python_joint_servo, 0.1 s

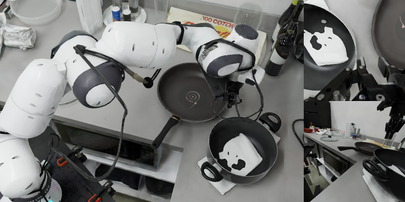R joints -11 37 -9 -83 4 121 8, 688 -226 182, 1 -2 -100, 47 88 -1, 31. Camera 7 -547 1151, 40 43 -81, 73 -68 1
arm.servo_j([-0.192, 0.652, -0.156, -1.443, 0.075, 2.109, 0.138])
arm.gripper.move(0.031)

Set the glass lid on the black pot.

arm.servo_j([-0.091, 0.403, -0.136, -1.852, 0.026, 2.280, 0.138])
arm.gripper.move(0.038)
